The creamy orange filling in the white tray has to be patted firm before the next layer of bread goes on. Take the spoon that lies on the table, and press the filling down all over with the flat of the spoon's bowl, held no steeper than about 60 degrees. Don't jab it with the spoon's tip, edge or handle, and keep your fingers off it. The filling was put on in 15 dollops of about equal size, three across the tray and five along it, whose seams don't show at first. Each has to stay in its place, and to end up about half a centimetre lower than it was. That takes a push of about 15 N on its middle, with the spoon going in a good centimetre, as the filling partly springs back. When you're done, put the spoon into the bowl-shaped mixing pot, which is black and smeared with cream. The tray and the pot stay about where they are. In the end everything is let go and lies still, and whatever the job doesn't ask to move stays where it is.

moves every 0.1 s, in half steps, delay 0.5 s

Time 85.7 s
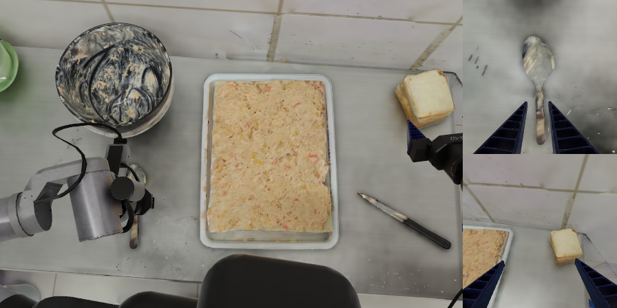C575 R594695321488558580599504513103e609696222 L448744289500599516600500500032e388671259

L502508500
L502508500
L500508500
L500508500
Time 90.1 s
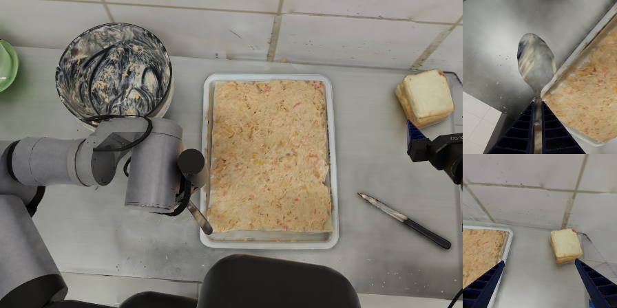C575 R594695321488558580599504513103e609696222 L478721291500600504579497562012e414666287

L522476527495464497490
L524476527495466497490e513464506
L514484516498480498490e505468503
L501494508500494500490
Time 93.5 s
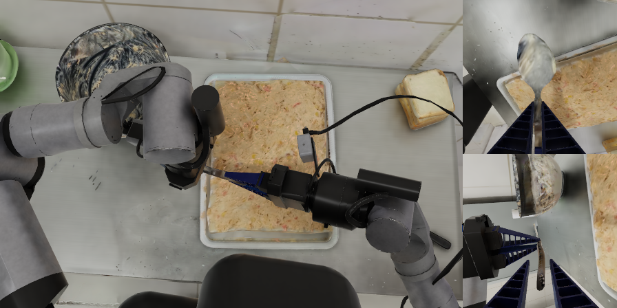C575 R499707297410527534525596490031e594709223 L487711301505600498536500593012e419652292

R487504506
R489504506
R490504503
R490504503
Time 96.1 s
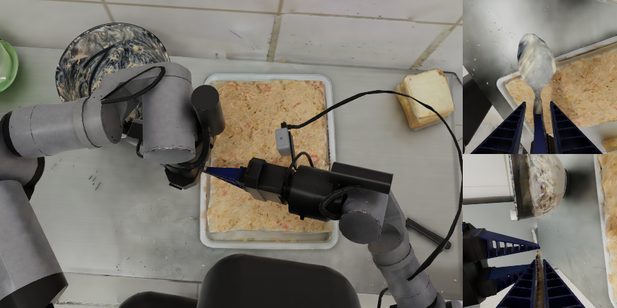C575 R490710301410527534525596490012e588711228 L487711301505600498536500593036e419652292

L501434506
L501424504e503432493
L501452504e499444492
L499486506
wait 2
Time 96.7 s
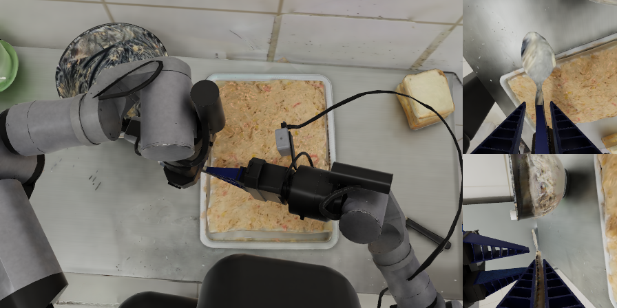C575 R490710301410527534525596490012e588711228 L487705301505600497537501593036e419649292

hold
R526502484496496488490
R550504469492492475490
R540498480497494482490
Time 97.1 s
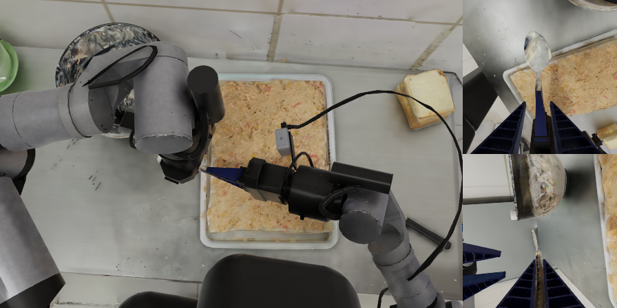C575 R490710301410527534525596490012e589711228 L487698301505600498537500593036e420642291

R537496477499492482490
R552504464494490475490
R560502465494490471490
R557504464494488471490
R555508464496488470490
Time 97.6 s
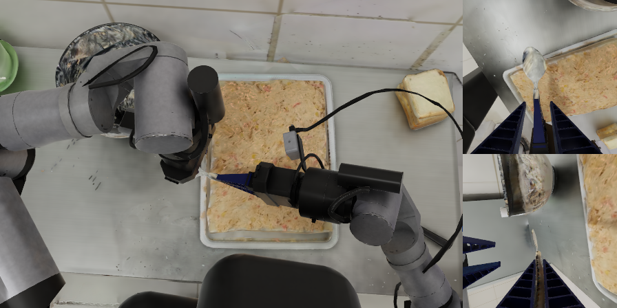C575 R496711297412537530535593487012e594707230 L487698301505600498536500593036e420642291

R555514464494488471490
R540536472495492478490
R526550484498496486490
R518548483497496490490
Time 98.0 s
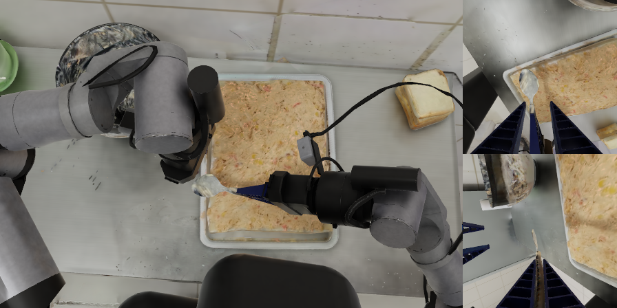C575 R506712290419554521552584486012e602700233 L487698301505600498536500593036e420642291

R515540490497498494490
R513536494
R511532494
R510522497
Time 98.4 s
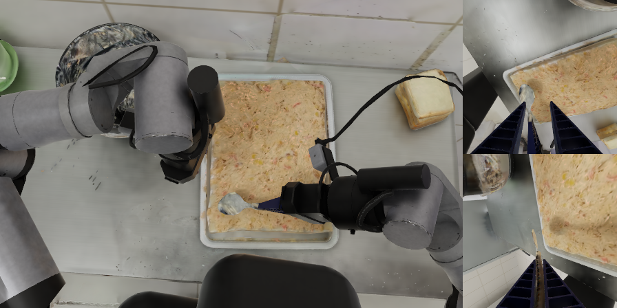C575 R516717283428568514567573487012e607693234 L487698301505600498536500593036e420642291

R508518497
R508520497
R510522497
R510522497
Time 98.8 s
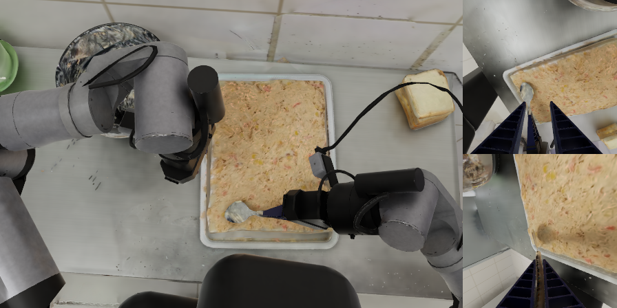C575 R518724281430571512569571488012e608695231 L487698301505600498536500593036e420642291

R510522497
R512522496
R512522496
R512524496
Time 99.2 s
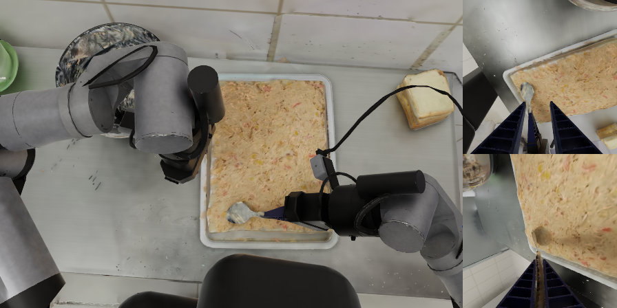C575 R519727281429570513569572488012e608695228 L487698301505600498536500593036e420642291

R512522496
R512520496
R510518497
R509518495
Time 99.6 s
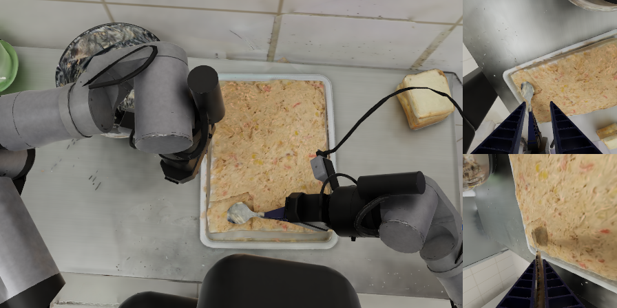C575 R519728281429569513568572488012e608696227 L487698301505600498536500593036e420642291

R509518495
R510518497
R510518497
R509518495
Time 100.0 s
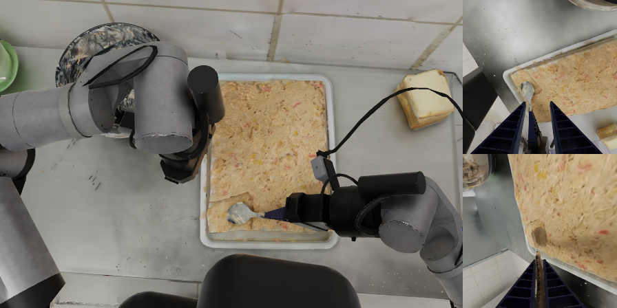C575 R519729281429569513568573488012e608696227 L487698301505600498536500593036e420642291

R500484500
R488450504
R488436532502508498490
R495438561504516499490
R500480569502520500490
R498516569502520500490
R497522539498512500490
R505528507
R513544494
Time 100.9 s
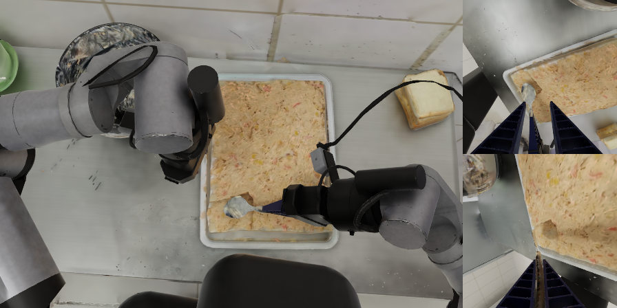C575 R517720285431571515569571483012e607694234 L487698301505600498536500593036e420642291

R515548490
R513538492
R511530494
R511526494
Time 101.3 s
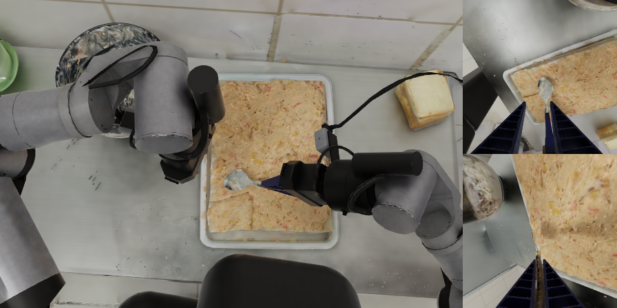C575 R517721296433570523567571477012e605694238 L487698301505600498536500593036e420642291

R500488500
R491454505497500494490
R489438534501508496490
R493438562502518500490
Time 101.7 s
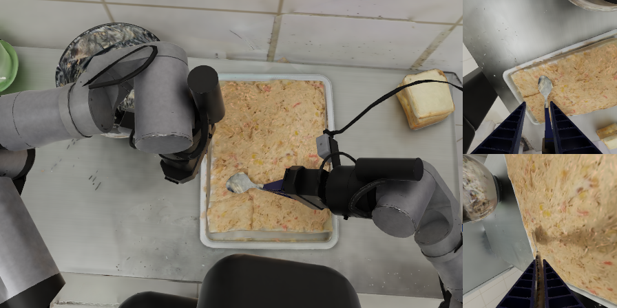C575 R519727295432569524565572478012e605696233 L487698301505600498536500593036e420642291

R496480569502520500490
R498518569502520500490
R497524537498512500490
R505530507
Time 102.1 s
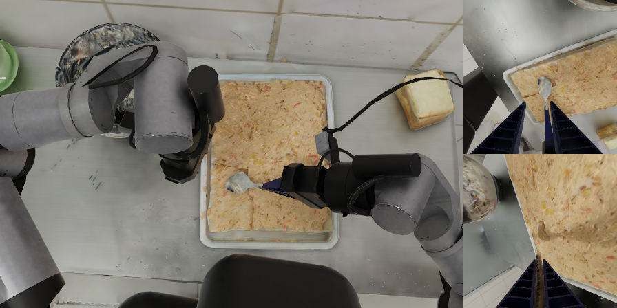C575 R518722296434571523566570475012e605695237 L487698301505600498536500593036e420642291

R511544494
R512550488
R513540490
R511532490
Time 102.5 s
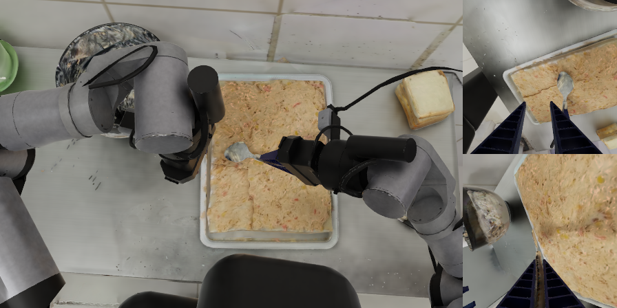C575 R517719309437571533563571467012e602694244 L487698301505600498536500593036e420642291

R509528491
R500490500
R491454507
R489440536499506496490
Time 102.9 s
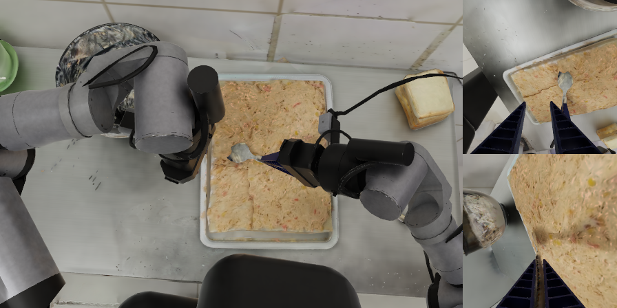C575 R518725309437569534561572467012e602696240 L487698301505600498536500593036e420642291

R491440566504514499490
R496482571502518500490
R497520567500518500490
R498528541498512500490
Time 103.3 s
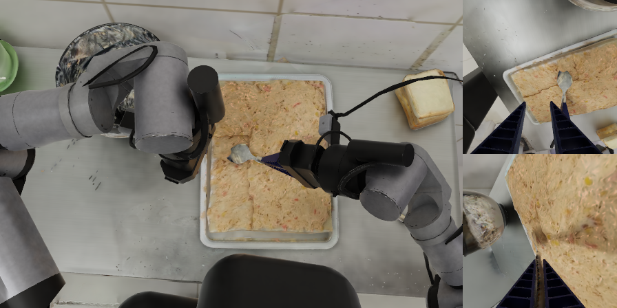C575 R518725309437571533562571466012e601696241 L487698301505600498536501593036e420642291

R503532510
R509544493
R512550484
R512544486
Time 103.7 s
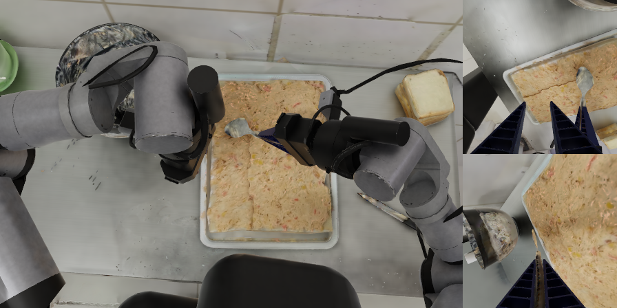C575 R516717321441571540558571460012e598693250 L487698301505600498536501593036e420642291

R510536486
R509530489
R500490498495498495490
R491454507495500495490
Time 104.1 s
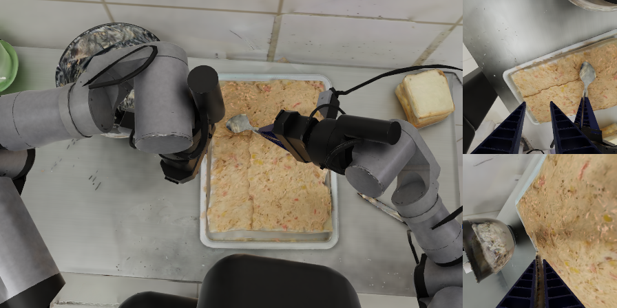C575 R517724324442570542556571459012e596696248 L487698301505600498536501593036e420642291

R491442538498508498490
R491444566502514500490
R496488571502518500490
R495520561500516500490
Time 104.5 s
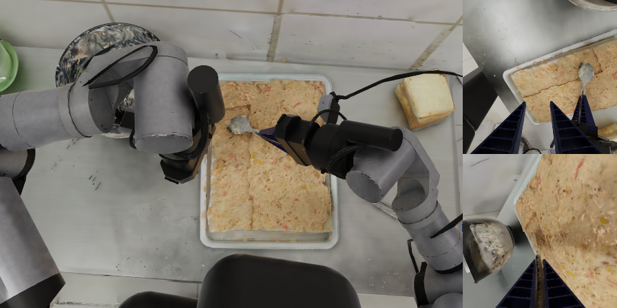C575 R517726323442569543556572459012e596697247 L487698301505600498536501593036e420642291

R496534541498512498490
R502530516
R505534495
R509534489
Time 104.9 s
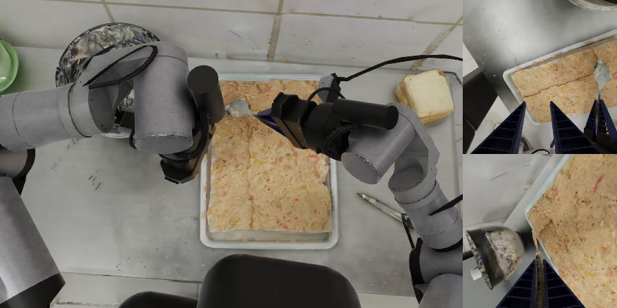C575 R516717332446570546554571454012e593692255 L487698301505600498536501593036e420642291

R505518493
R505520493
R507524491
R507526491
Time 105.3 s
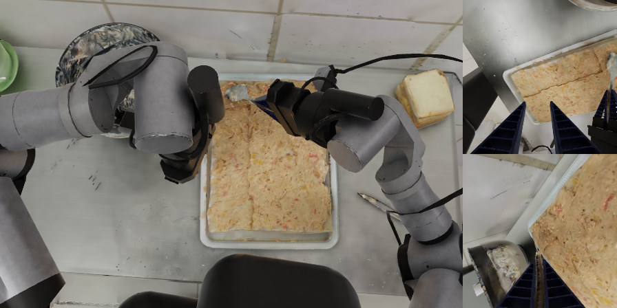C575 R515723339449571549551571451012e589693257 L487698301505600498536501593036e420642291

R507526491
R507528489
R507530489
R509528489
